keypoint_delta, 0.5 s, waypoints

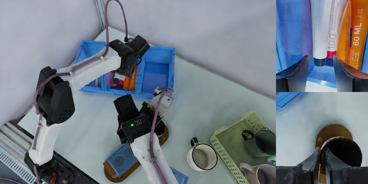R 43 649 205, 47 73 51, 74 -1 -67, 7. L -91 677 446, -21 82 53, 94 33 -13, 41. Camera 770, -1 89 45, 100 2 0

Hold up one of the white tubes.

R506497502524483501511483510 L496497507499495505507499503
